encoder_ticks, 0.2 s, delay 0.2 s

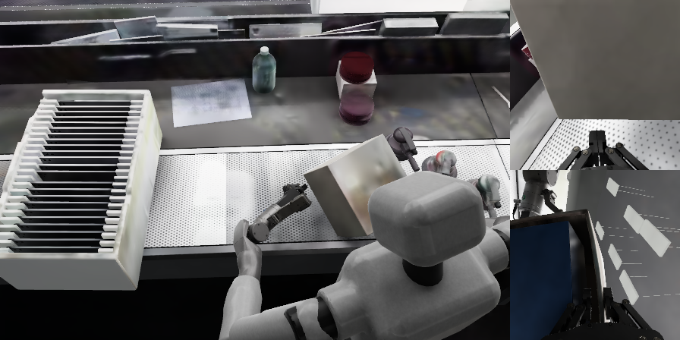R joints 12 78 -82 -99 -57 8 -76, 250 -184 184, 49 84 24, -31 -9 95, 14. L joints -19 25 42 -74 2 -23 -26, 484 -17 71, 46 -87 -17, -79 -32 -52, 0. Camera -171 402 1333, 51 -19 -84, -35 -94 0
2183,2933,1114,918,1401,2138,1179,14,1837,2331,2524,1211,2069,1783,1750,0

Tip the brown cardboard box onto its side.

2192,2932,1119,918,1402,2129,1191,0,1799,2286,2538,1256,2075,1796,1744,0
